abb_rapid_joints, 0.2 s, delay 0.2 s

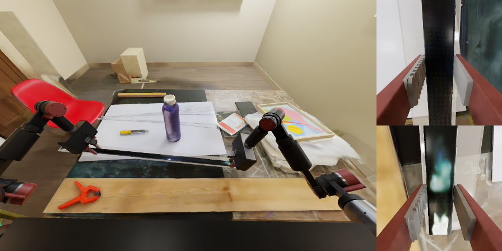R joints 146 -72 -125 -87 56 117 -41, 417 -218 58, 1 17 -99, 100 -9 -1, 27. L joints -120 -54 109 -90 -53 106 76, 483 506 58, -2 -17 -99, -100 9 0, 27. Torso joints 492. Base. Head 0 47. Camera 109 0 659, 68 1 -73, 1 -100 0
T_ROB_R: MoveAbsJ [145.9,-72.0,-124.8,-87.3,55.6,116.8,-41.3], vmax, fine, tool0;
T_ROB_R: g_MoveTo 26.9;
T_ROB_L: MoveAbsJ [-119.5,-53.7,108.6,-90.5,-52.8,106.2,76.4], vmax, fine, tool0;
T_ROB_L: g_MoveTo 26.9;
Set_torso [491.8];
Set_base [0.0,0.0,0.0];
Set_head [0.0,46.9];

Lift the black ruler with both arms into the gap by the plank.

T_ROB_R: MoveAbsJ [145.4,-72.6,-123.4,-86.6,54.3,117.6,-44.4], vmax, fine, tool0;
T_ROB_R: g_MoveTo 21.0;
T_ROB_L: MoveAbsJ [-114.2,-51.9,105.3,-97.7,-53.6,107.4,72.3], vmax, fine, tool0;
T_ROB_L: g_MoveTo 20.8;
Set_base [-0.1,0.0,0.0];
Set_head [0.0,46.8];
